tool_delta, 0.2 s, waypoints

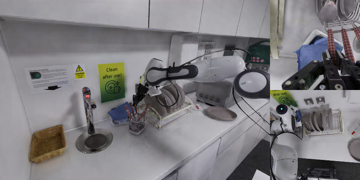R 1 395 825, -40 91 7, -58 -20 -79, 15. Camera 555, 0 33 94, 100 0 0

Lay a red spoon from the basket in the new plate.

R496504497501499501485
